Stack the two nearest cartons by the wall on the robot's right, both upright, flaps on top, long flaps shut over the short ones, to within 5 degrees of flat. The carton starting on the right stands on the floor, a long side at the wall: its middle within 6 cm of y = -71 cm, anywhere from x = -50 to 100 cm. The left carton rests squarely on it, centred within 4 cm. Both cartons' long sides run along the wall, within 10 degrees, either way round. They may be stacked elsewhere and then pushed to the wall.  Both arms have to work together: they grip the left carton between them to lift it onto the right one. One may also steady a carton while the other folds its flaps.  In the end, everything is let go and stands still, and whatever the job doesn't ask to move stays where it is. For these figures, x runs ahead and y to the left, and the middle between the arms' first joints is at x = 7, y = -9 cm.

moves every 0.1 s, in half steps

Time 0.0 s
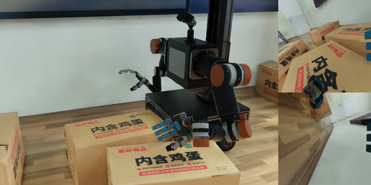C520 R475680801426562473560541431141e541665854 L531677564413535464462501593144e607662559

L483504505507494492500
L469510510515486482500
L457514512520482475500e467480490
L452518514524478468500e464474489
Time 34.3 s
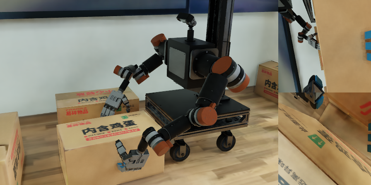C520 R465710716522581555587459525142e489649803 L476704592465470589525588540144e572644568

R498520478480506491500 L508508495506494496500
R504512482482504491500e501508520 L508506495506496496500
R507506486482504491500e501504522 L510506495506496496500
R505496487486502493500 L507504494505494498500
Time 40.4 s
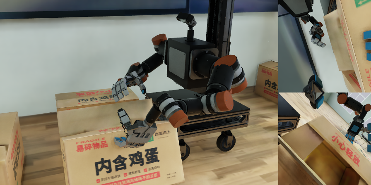C520 R495641644555568452571491569142e493639779 L482642553469466589510592538143e577619546

R473442528483514489500 L522518470493502506500
R477462532488514487500 L528526459492500505500
R484480532492512486500 L531532452492498505500
R488500532498510489500 L532538452492498504500
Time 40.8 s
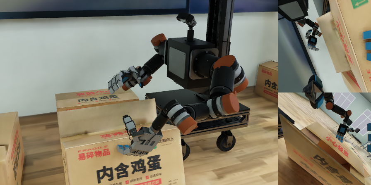C520 R490634651555560441577491563142e496648784 L488648544470471591506594533142e583623543

R492514529506510489500 L532540454492496504500
R495522519509506493500 L530538460490496503500e528530493
R498524512508502495500e504510512 L526538465490498503500
R499526504511502498500 L520534473495498502500
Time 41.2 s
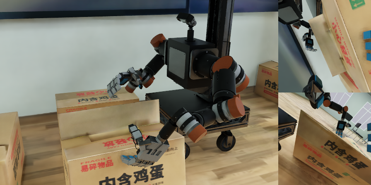C520 R489639655555562443580483558142e499653788 L494655536468475592503596527143e589628541

R501528496511500498500 L519530477495498502500
R505530491511498498500 L516528478495498502500
R504534489515498501500e488484491 L516530480496498500500
R508538484516498502500e485478488 L515530482496498500500
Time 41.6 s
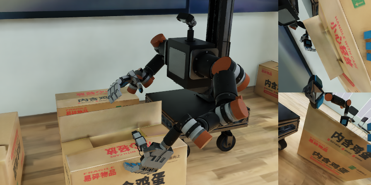C520 R490647653555567451579477557142e499652786 L498662532467478592502597524144e593631541

R507544481518498504500 L515528482495498502500
R512550479520496503500 L514520490495500502500
R516558478522496504500 L512512496495502502500
R516554480519496505500 L507508505496504505500
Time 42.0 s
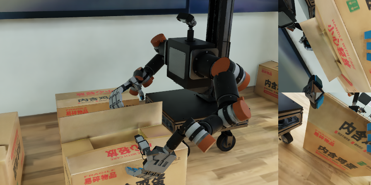C520 R492658648554576463578471555142e499649781 L500665530468481593500598521144e596634540

R514548484518496504500e494476476 L502504511498504506500
R507526492512498502500e488478487 L497502520500506504500
R498508499507498505500 L492502529502506505500
R497502503504498501500 L490502533502506505500
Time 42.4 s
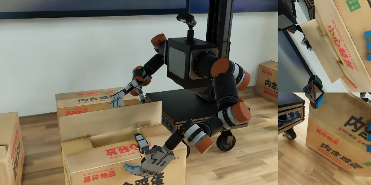C520 R493663647553580470578468554142e498645779 L499666535472479594498598522144e597636542

R496500505504500501500 L490504533503506503500
R496500505503502503500 L489502534503506503500
R498500506504500501500 L489502536502506505500
R497500514506500502500 L488504545504508506500
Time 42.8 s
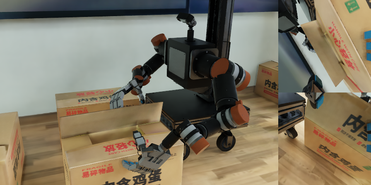C520 R493664649551581473579468552142e496644779 L497666543477475594496597524144e596640544

R495500519 L487504553506508507500
R494502521504502501500 L487504559506508507500
R493504525507502505500 L486506561506508507500
R499504525508500503500 L488506562508508507500
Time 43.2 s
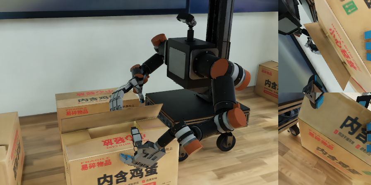C520 R492664653549584476580468550141e493644783 L494667556483469594493595530143e595645548

R503506527508502503500 L491506560508508507500
R504508525508502503500 L492506561506508507500
R506510525508500503500 L492506561506508507500
R506510525508500503500e500508513 L494508562509508505500
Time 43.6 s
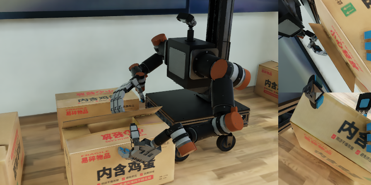C520 R492666659546586481582467547141e491643786 L492668569490463592490593536143e594650553

R507510522508500501500e503510510 L494508562509506505500
R508510518509500499500 L494508556508506507500
R507512515510500502500 L497508550506506507500
R510514508510500502500 L499504532505502504500
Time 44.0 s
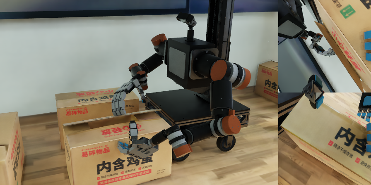C520 R494669663546588487582464545141e490643787 L491669580495458590488590542142e594655557

R513514500508500501500e513508488 L503502516
R515516495508498503500e518512485 L502502507499500504500
R515516493508498501500
R513516494508498501500 L502502501499500504500
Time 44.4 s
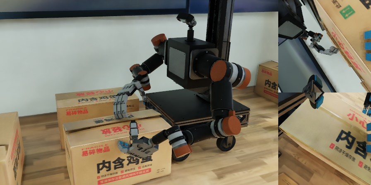C520 R497672662545589493582462543141e492643784 L491670582496457590487590542142e595656558

R513516494508498503500
R510512495506500502500 L502500501
R510508497504500501500e514508490 L502500501499500504500
R505504498e513510494
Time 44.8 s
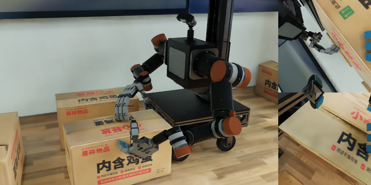C520 R499675661543590497582462542141e494643781 L492670582496458591485590541143e596657559

hold
hold
hold
R489484513493508489500 L520512482502502511500
R476468525486514480500 L538522465502504522500
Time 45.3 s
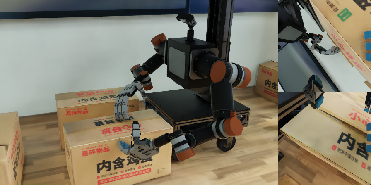C520 R497672663548587492582459540141e494645784 L495671579501458591479589542143e598659560

R461456541481522472500 L549540476507504534500
R453448551476526466500 L557550491509506546500
R452456555477528464500 L534532495506502524500
R452464555478530462500 L505508498
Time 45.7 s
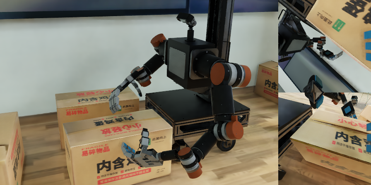C520 R488662673565569466576444533141e495653796 L503678577513456589462581546143e601664566

R455476552478530462500
R459488549480530463500
R463504542482530461500
R466516534483530460500
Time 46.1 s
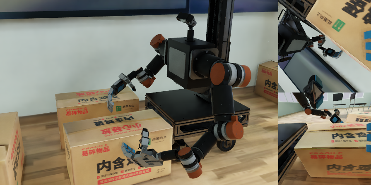C520 R479660683570541442564428526141e502661805 L503678577513456589462581546143e601664566

R468526524485530460500
R468532518485530460500
R469536508487530461500
R470542502489532462500
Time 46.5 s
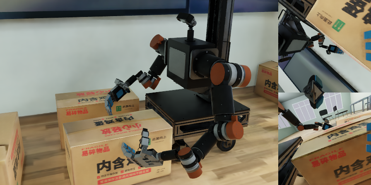C520 R471667686562512422545414522141e511667805 L503678577513456589462581546143e601664566

R473542492489534462500
R476542485489534462500
R483532483492526469500e508496471
R490524486497520480500e491490479
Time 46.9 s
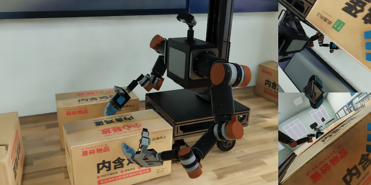C520 R467675683543493410527406520141e517668798 L503678577513456589462581546143e601664566

R494510493498510493500
hold
hold
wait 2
R502500488 L497502509501502503500
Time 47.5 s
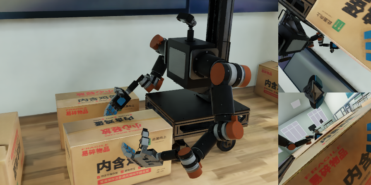C520 R466676682541491409526405520141e516667797 L503678578514456589462580546143e601664566

R506500477501498498500 L492502521
R504500484 L494500515
R502500488e475488497 L497502514
R504500482e470484495 L494502517501500503500
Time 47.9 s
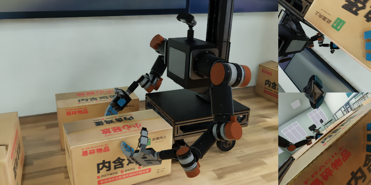C520 R467676679541491409524405520141e514666795 L502679581515456588461580546143e601665568

R503498486 L495502513
R503498491 L497500509
R505494493 L498496506499502502500
R506490496501500503500e480490501 L499492504
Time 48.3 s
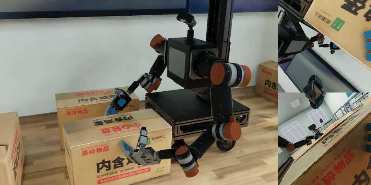C520 R468675677541492409525405520142e512664794 L501678583516456588461579546143e600666569

R505486498499500504500e475488506 L500484500501502503500
R504482501498498506500 L501480498
R505476504498500506500 L501476498501504503500
R505474504496500505500 L502474501499506504500
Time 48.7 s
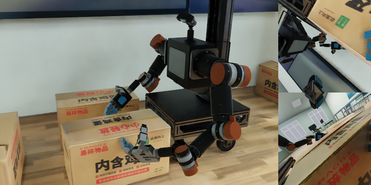C520 R469671678541492409528406521142e509663795 L501674582519456588460578548144e599665568

R504484501e483492506 L500484500
R502482501499500502500e479488505 L500484500499504502500
R503474503498498506500 L502476501500506504500
R504480501 L501480498
